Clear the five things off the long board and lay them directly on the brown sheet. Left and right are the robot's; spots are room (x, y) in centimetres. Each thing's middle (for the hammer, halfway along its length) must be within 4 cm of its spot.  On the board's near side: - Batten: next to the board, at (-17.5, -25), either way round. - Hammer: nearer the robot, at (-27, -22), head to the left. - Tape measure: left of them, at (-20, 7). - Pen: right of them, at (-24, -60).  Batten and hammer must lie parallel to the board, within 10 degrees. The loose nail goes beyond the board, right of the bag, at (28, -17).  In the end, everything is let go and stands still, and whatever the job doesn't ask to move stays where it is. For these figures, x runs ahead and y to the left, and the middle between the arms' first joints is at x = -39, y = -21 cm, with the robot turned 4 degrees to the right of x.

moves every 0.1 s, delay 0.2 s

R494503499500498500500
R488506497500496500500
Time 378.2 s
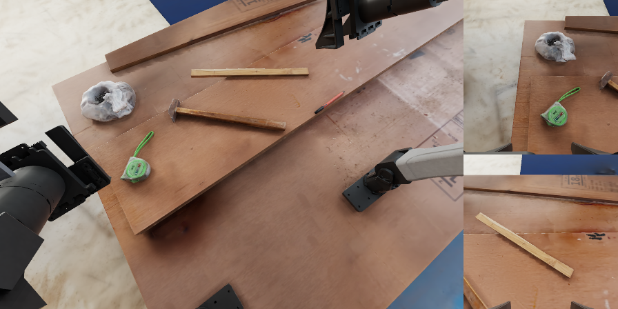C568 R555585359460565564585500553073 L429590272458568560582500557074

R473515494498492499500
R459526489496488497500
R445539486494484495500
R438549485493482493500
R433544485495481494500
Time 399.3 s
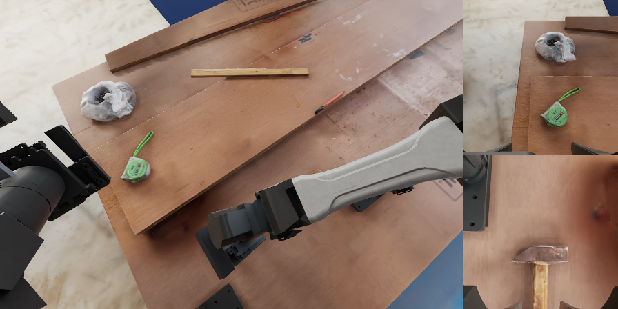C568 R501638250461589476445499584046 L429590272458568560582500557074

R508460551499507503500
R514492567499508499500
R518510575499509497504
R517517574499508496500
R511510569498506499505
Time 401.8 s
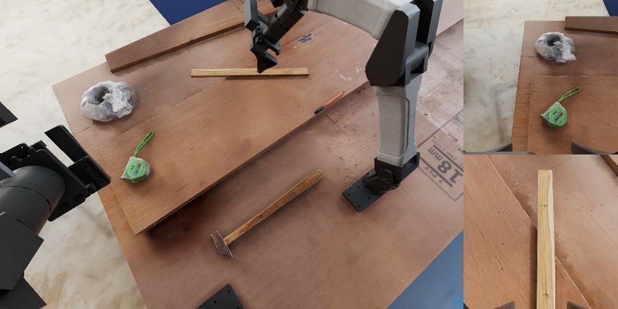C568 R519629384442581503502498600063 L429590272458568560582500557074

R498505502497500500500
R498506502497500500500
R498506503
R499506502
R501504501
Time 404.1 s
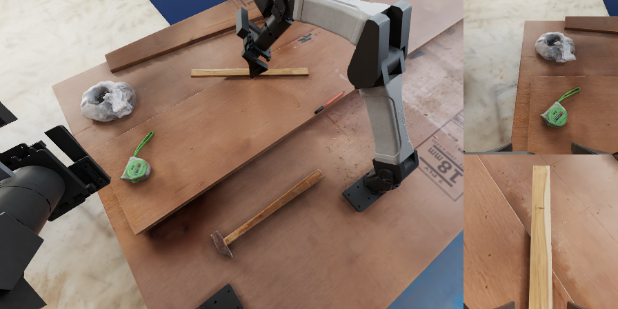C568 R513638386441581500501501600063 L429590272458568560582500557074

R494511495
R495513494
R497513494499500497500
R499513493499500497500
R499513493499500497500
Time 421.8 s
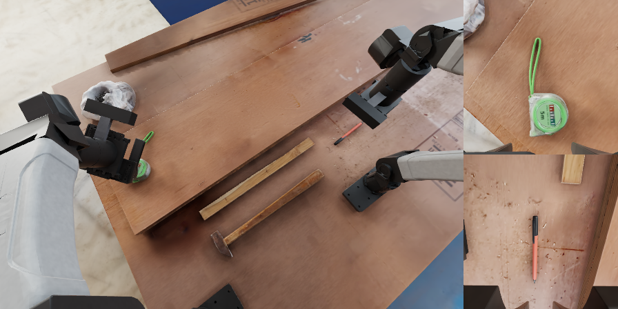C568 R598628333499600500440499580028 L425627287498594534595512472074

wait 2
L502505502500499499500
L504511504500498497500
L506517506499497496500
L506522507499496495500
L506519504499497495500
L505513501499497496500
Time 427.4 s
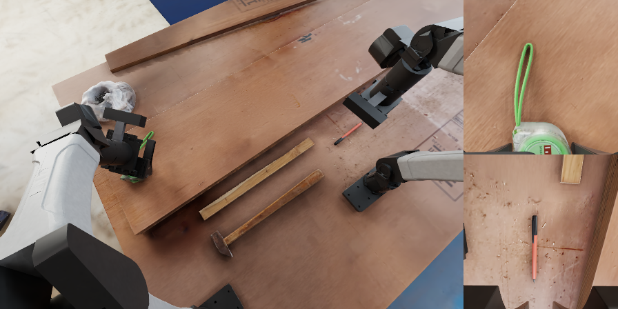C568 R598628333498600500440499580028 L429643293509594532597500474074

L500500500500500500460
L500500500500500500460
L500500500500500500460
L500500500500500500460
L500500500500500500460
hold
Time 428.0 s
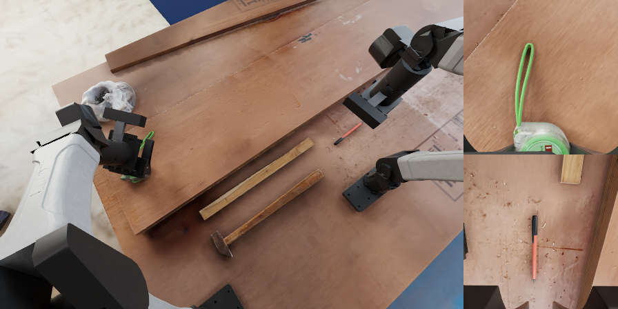C568 R598628333498600500440499580028 L429643293509594532597500474061

L496477507504500503490
L492454513509500506490
L496438504509500506490
L502430492508500505490
L518447459503502503490
L528468438501503502490
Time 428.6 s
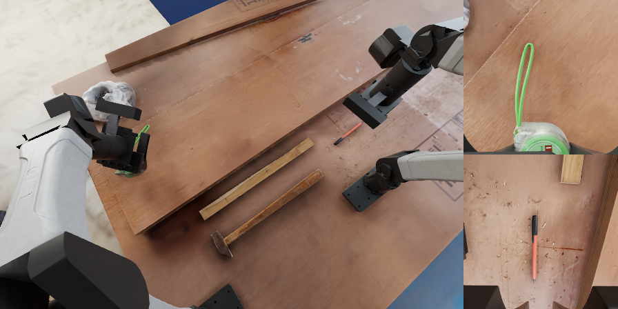C568 R598628333498600500440499580028 L429633293508594534597501474061

L535489422499505500490
L534504419497506499490
L531507422498506500490
L531505424500507501490
L531504425501508501490
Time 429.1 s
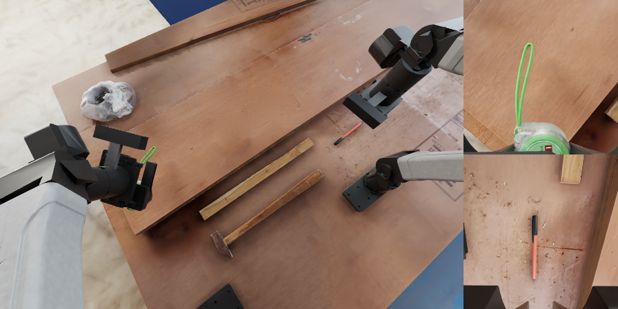C568 R598628333498600500440499580028 L441627266510594532596500471061

L532505426501508501490
L528520436500508501490
L524534445500508501490
L516543464499507500490
L509544480500506500490
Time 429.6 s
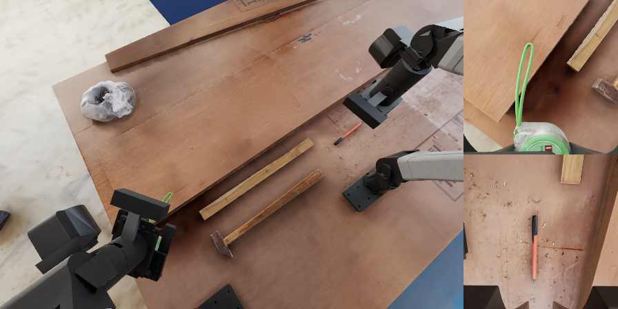C568 R598628333498600500440499580028 L453632237511594531594500466061

L504537492501505501490
L505532493500503500490
L505527493
L505524493
L506521492498501498490
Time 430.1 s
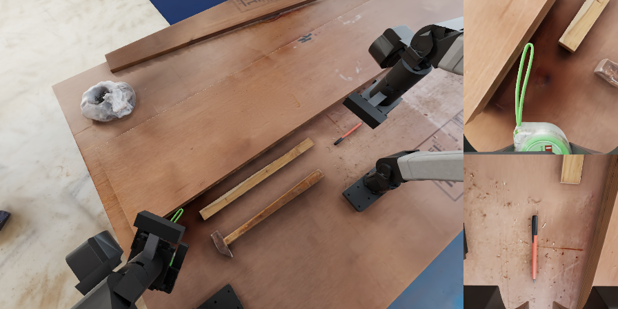C568 R598628333498600500440499580028 L454645234510594532593503463061

L506519492
L505516493
L505513493
L506510493
L506508493
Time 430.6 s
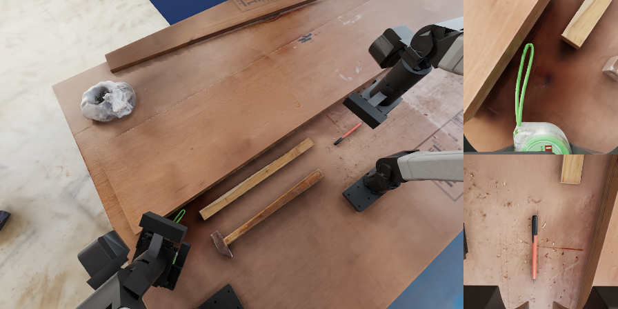C568 R598628333498600500440499580028 L454650234511594532593502463061

L506508493
L505507493
L505507493
L504505494
L502502497
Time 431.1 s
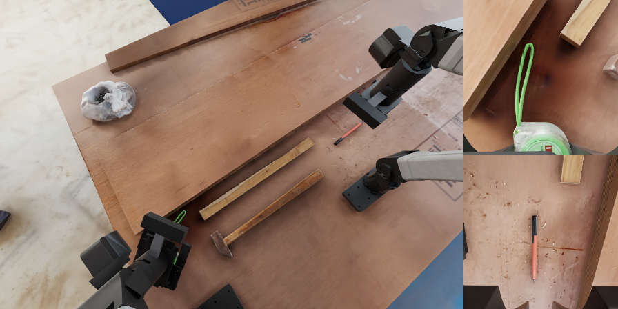C568 R598628333498600500440499580028 L455652233512594531593500463061

hold
hold
hold
hold
hold
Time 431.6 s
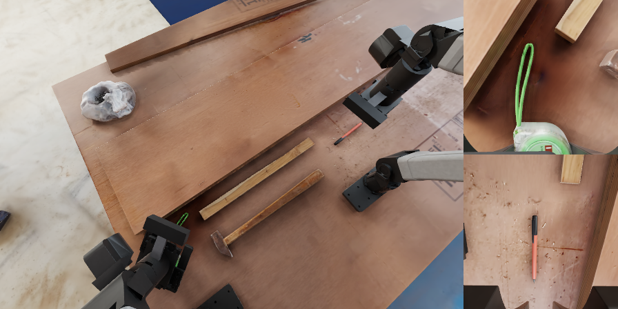C568 R598628333498600500440499580028 L455652232512594530592500462061

hold
hold
L500500500500500500514
L500500500500500500514
L500500500500500500513
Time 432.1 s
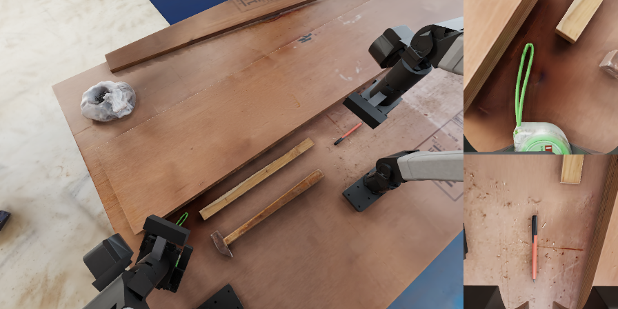C568 R598628333498600500440499580028 L455652233512594531592500462061

hold
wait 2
L499492500504500504500
L497483501508500508500
L493460504513501515500
L489443507516501519500
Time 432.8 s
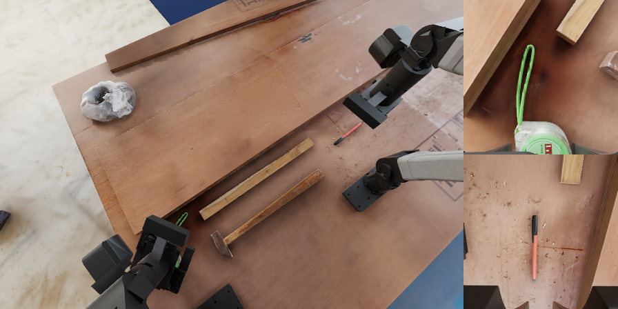C568 R598628333498600500440499580028 L454649233508593535592506462074

L491434515512504512500
L493430524507507505500
L502455547505515496500
L512481568506524489500
L520501578505529484495
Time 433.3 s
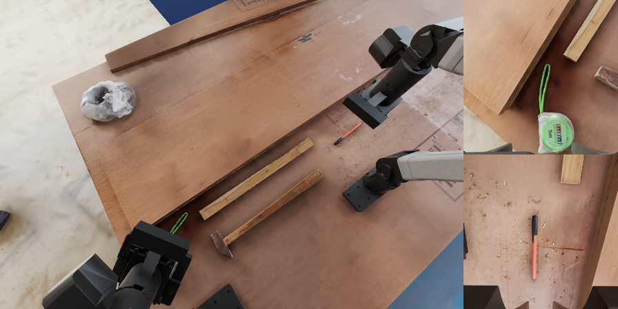C568 R598628333498600500440499580028 L453627239500588548588522459074

L523505580506530482495
L523502576507529484485
L522501573507527484488
L519500555506521488466
L515500539505516491474
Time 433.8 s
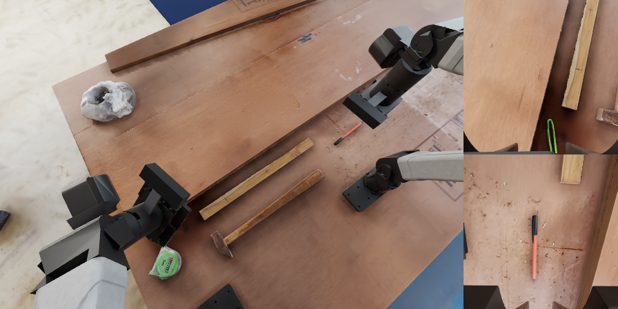C568 R598628333498600500440499580028 L460632268538583542572502430051

L510497523504510495482
L506496516503506498500
L505496510502504499500
L504496509502503500500
L503497508501503500500
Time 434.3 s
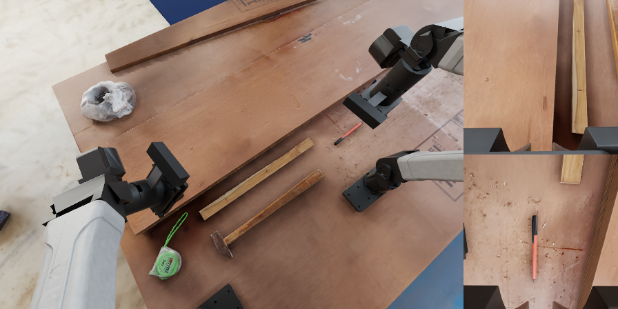C568 R598628333498600500440499580028 L463633276549578540563500423026

L503497508
L502498506
L501499503
hold
hold
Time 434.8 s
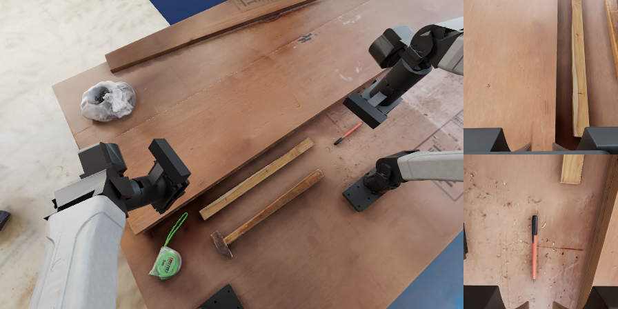C568 R598628333498600500440499580028 L464633278550577539562500421026

hold
hold
L503502502
L506504504
L514510509500501500500
L519516511
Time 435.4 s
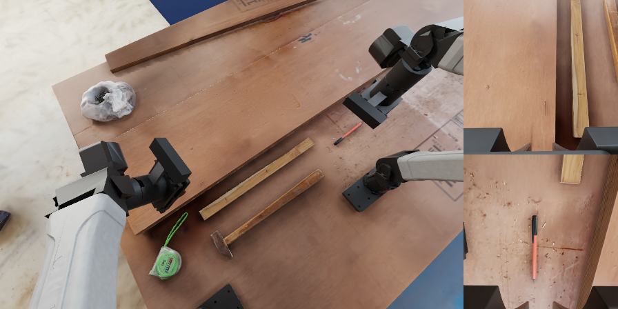C568 R598628333498600500440499580028 L465633279550577539560501420026

L516517503497499498500
L516521497494497498500
L514522497494497498500
L516522497494497498500
L510520493493496499500
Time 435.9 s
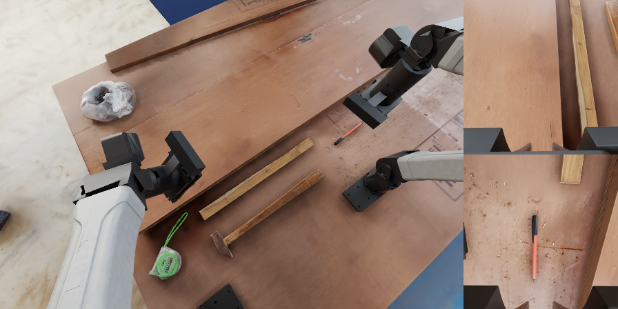C568 R598628333498600500440499580028 L471635286551576541557506418026

L506520492494496499500
L504520492495496500500
L503520491494497500500
L502520489494497500500
L500519491495497500500
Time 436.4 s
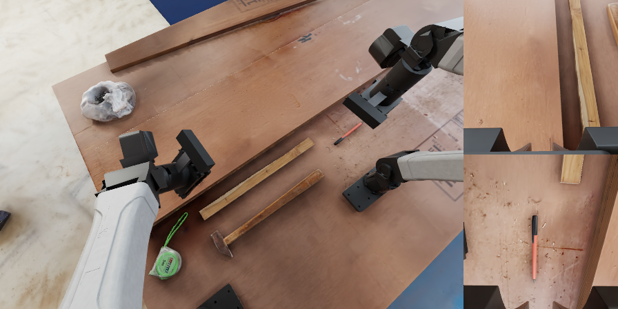C568 R598628333498600500440499580028 L475638288552575540557504418026

L500518490495497501500
L500518490495497501500
L500518489495497500500
L499518489495497500500
L499516489495497500500
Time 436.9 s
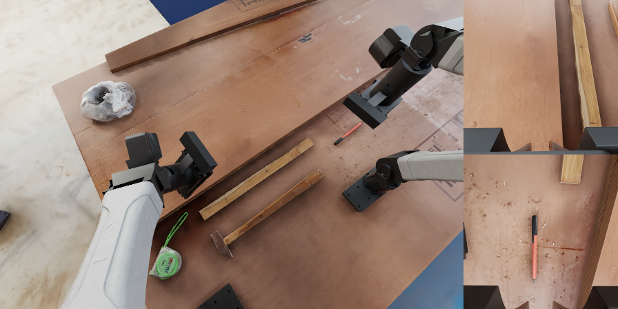C568 R598628333498600500440499580028 L475641288552575540557504418026

L499513490495497500500
L499512490495497500500
L499511490495497501500
L499511490496497501500
L499509492496497501500
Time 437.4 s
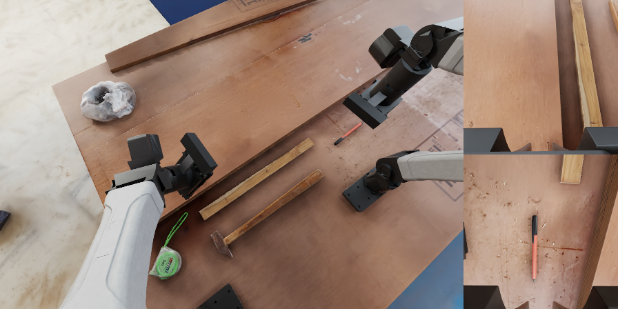C568 R598628333498600500440499580028 L475643287552576539557503418026

L499505495498498500500
L499505495
L499505495
L499505495498500501474
L500505495498500501474
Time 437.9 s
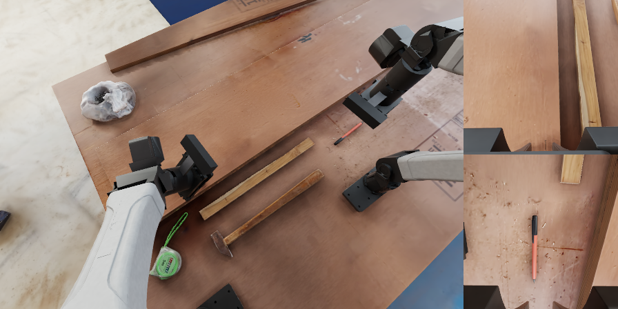C568 R598628333498600500440499580028 L475644287551576539559501419026

L498502496499500501488
L499502495
L499502495
L499502495
L496482507503500502500
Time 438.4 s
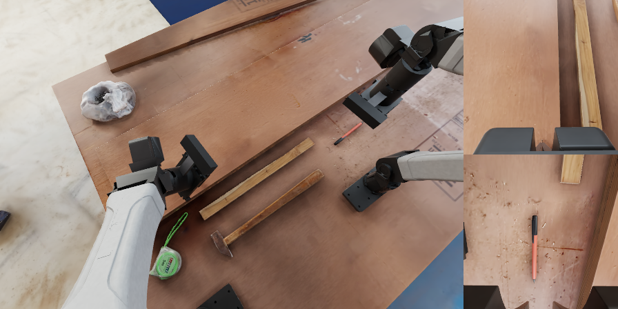C568 R598628333498600500440499580028 L475644287551576539559501420000

L492463518508500503500
L491446521510500504500
L489431527513500504500
L493451515507500502500
L497478504501501500500
L499493500
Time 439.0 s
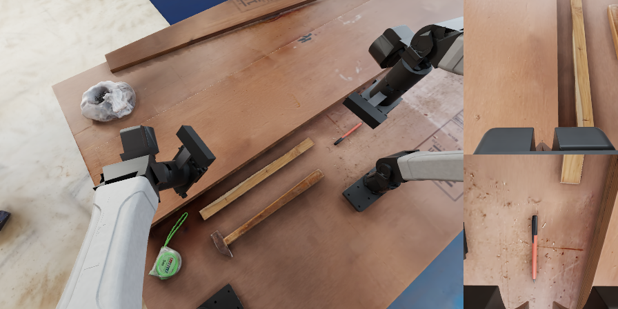C568 R598628333498600500440499580028 L474633288550577538560501420000

L498493505
L497492509504501501500
L497492509504501501500
L497492509504501501500
L498493507504501500500
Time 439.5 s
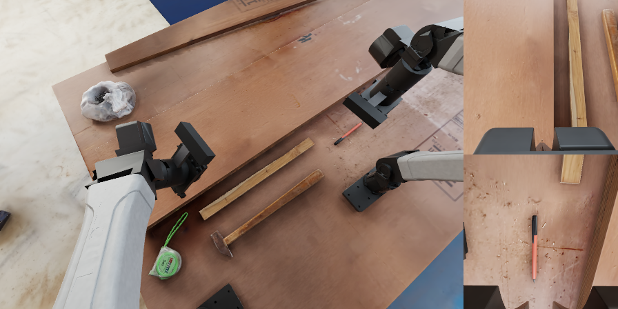C568 R598628333498600500440499580028 L475633286551578535559498419000

L499495505
L500497503
L500497502
L500498501
hold
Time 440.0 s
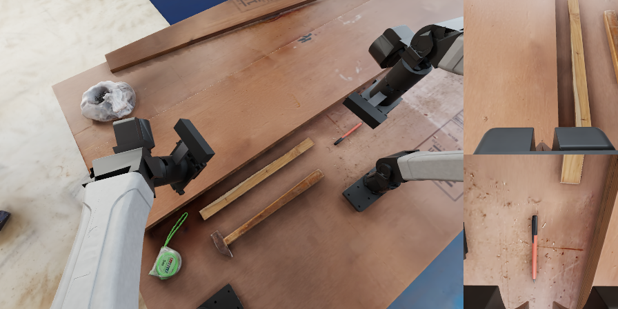C568 R598628333498600500440499580028 L474631288551578537558500419000

hold
hold
hold
hold
hold
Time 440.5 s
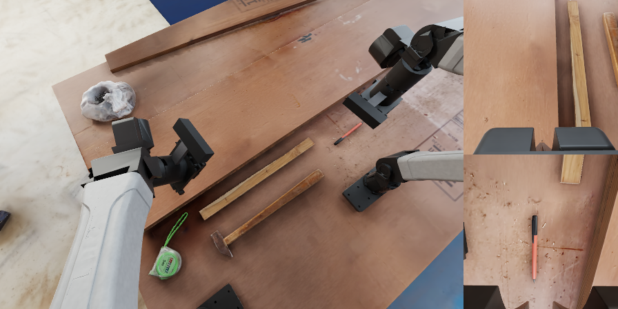C568 R598628333498600500440499580028 L474631288552577537558500419000

L494493513503497501500
L489485526506494501500
L479485542507486499500
L474491549505478496500
L468500554502471492500
L466506556500466490500
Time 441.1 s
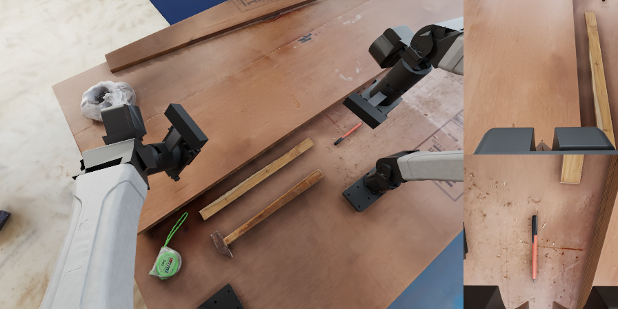C568 R598628333498600500440499580028 L468625302547571552565512425000

L463510556499463489500
L463514554497461488500
L463517554497460488500
L461518555498459489500
L461519555500458490500
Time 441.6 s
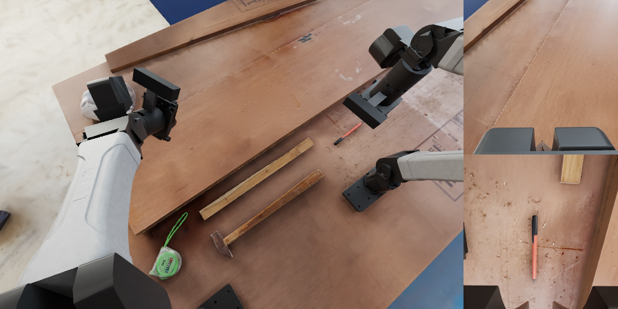C568 R598628333498600500440499580028 L454626329528562573590509457000

L461518556501458491500
L462522557501459492500
L463526558502460494500
L473533550501468496500
L482539541501475497500
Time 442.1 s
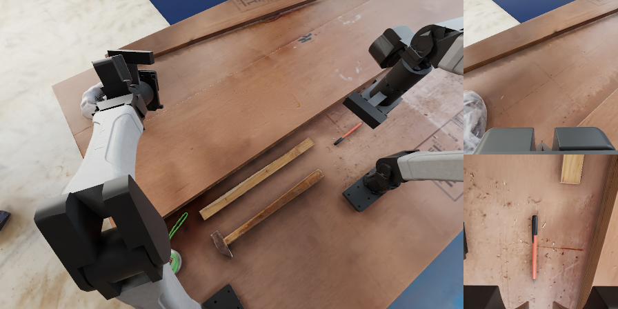C568 R598628333498600500440499580028 L436632355495557582600503505000

L491538526499483497500
L496536517498489498500
L501529511498493498500
L504525509499495499500
L506522507498497499500
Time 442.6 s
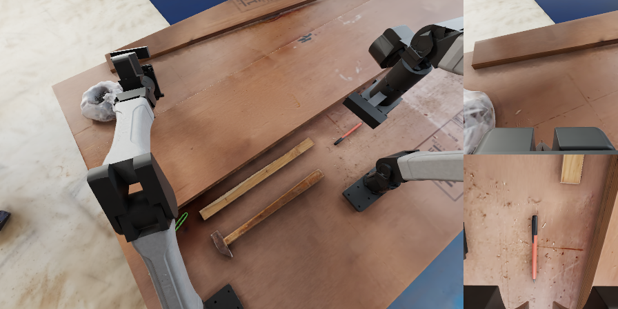C568 R598628333498600500440499580028 L429645367480555581597501524000

L507521507498498499500
L508519506
L509518503498498499500
L510516502498498499500
L510514501498498498500
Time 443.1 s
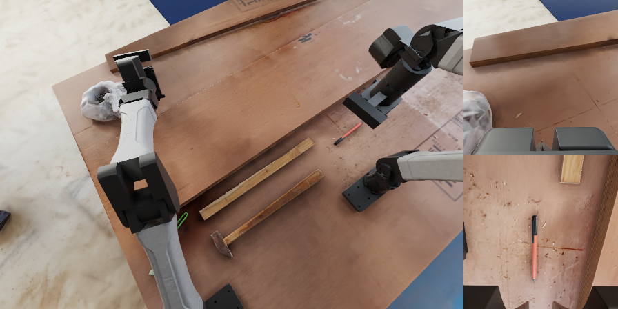C568 R598628333498600500440499580028 L428648369478555581597501525000

L510513501
L510513501
L510513501
L510513501
L509512501
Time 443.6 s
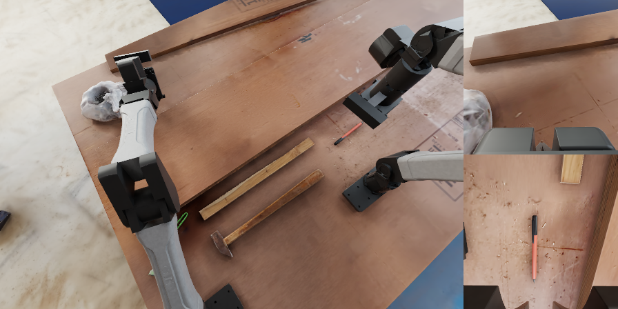C568 R598628333498600500440499580028 L428649369478555580597500526000

L506507501
L501502500
L498498500
L497498500
L498498500
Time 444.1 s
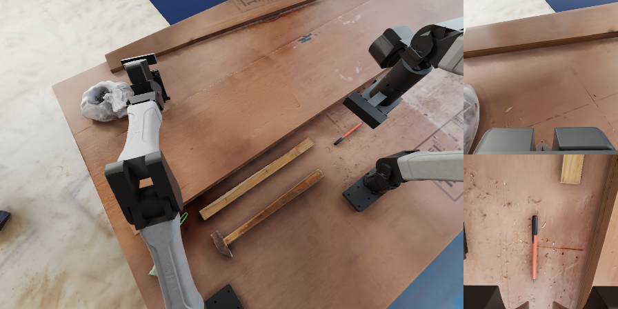C568 R598628333498600500440499580028 L431652369478557579596500527000

L498499499
L499502498
L499502498
L499502498
L499502498
L500502499
L500502499
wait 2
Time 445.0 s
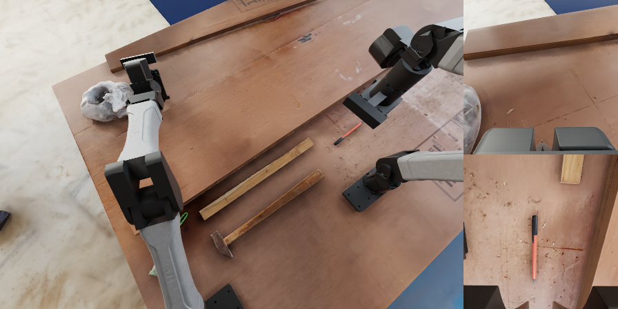C568 R598628333498600500440499580028 L431652370478557579596500527000

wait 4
L501501500500501500516
L501501500500501500516
L501501500500500500513
hold
hold
hold
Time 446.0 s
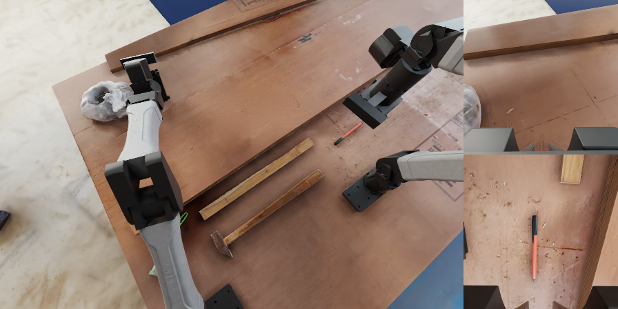C568 R598628333498600500440499580028 L431652370478557579596500527017

hold
L500485497501500501500
L501470495503500501500
L504457485504500501500
L507442478505500502500
L509426470506500502500
L510414466507500503500
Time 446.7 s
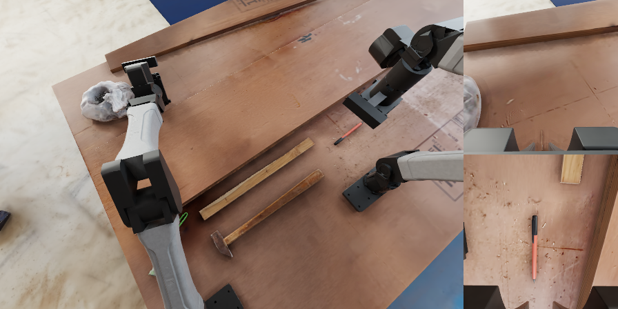C568 R598628333498600500440499580028 L432652364479560577596500527017

L509416467508500503500
L508425471507500503500
L506451478504500502500
L504476483501500501500
L502489488
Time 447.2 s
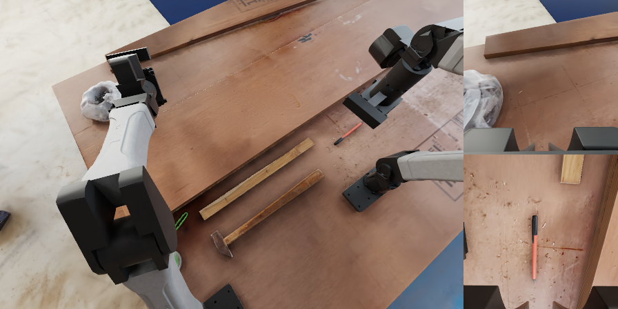C568 R598628333498600500440499580028 L436631352478556580596500527017

L502490491
L501482496
L500479497
L500478497503500501500
L500478497503500501500
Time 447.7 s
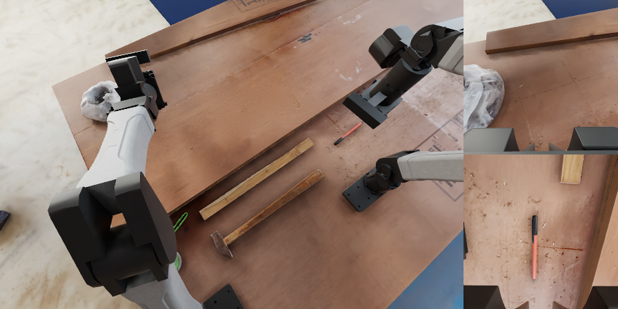C568 R598628333498600500440499580028 L437633349478559578596500527017

L500479498503500501500
L500481500503500501500
L500489500
L500498500
L500503500
L499503500
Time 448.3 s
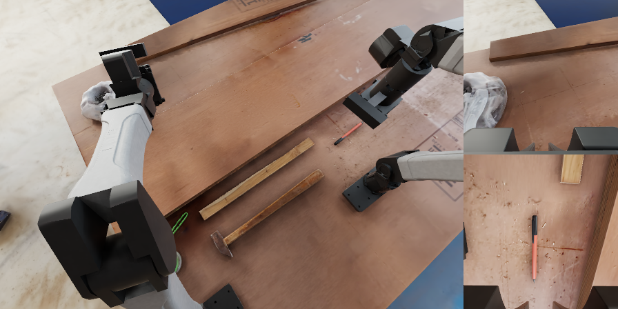C568 R598628333498600500440499580028 L437627349478556580596500527017

L499503500
L500503501
L500503501
L500502501
L500503500
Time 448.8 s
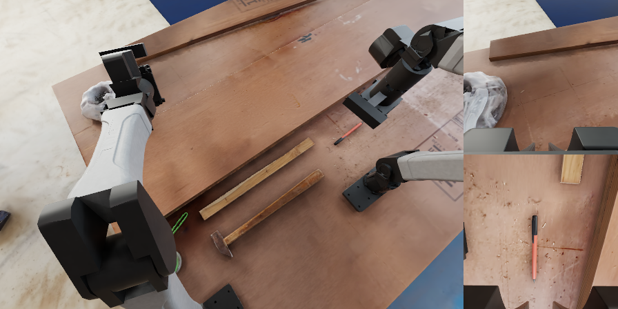C568 R598628333498600500440499580028 L437627348478556580596500527017

L500502501
L499502500
L499502500
L500502501
L500502501
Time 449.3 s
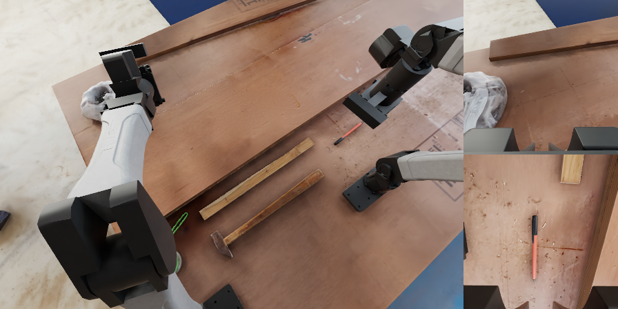C568 R598628333498600500440499580028 L437627348478556580596500527017

L500502500
hold
L500502500
L500502500
L500502500
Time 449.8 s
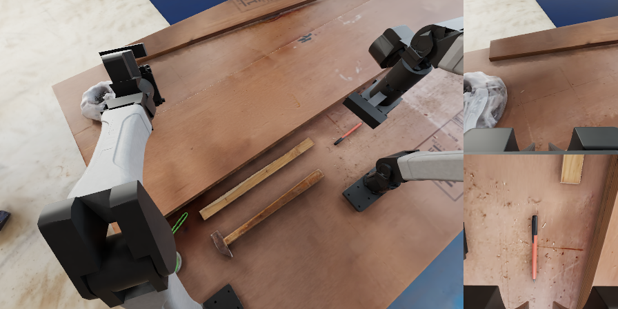C568 R598628333498600500440499580028 L437627348478556580596500527017

hold
hold
hold
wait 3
L500502500
done
